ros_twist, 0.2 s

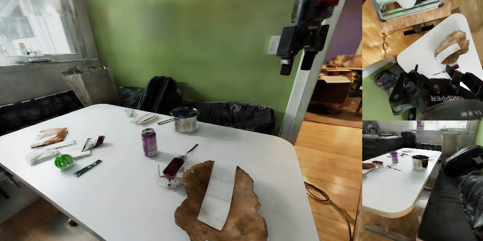R 374 76 380, -1 -5 -100, 20 98 -5, 88. Camera 245 564 447, 70 -56 -43, -63 -77 -3

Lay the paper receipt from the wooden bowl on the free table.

twist: {linear: {x: 0.019, y: 0.043, z: -0.050}, angular: {x: 0.01, y: 0.00, z: -0.20}}
gripper: {position: 0.049}
